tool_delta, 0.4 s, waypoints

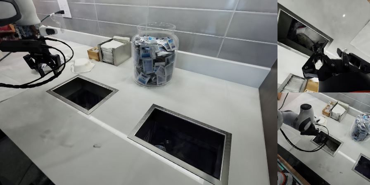R -413 315 545, -1 100 -1, -100 -1 0, 60. Camera 381, -1 61 79, 100 1 0

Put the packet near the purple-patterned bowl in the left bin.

R468597515501499449501
